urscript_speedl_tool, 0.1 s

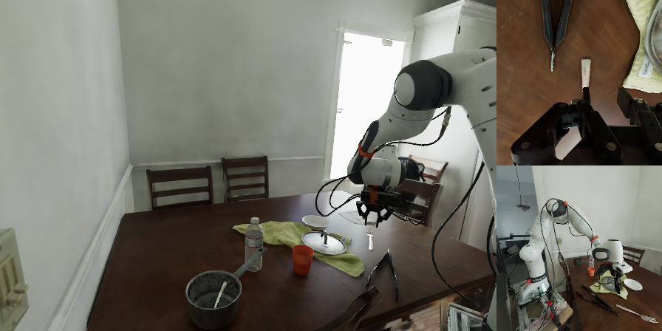R 532 435 948, 6 99 15, -91 -1 42, 36. Camera 556, 1 21 98, 100 -3 0

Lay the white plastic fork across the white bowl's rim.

speedl(in_tool([-0.050, -0.030, 0.013, 0.00, 0.00, 0.00]), a=5)
rq_move(146)
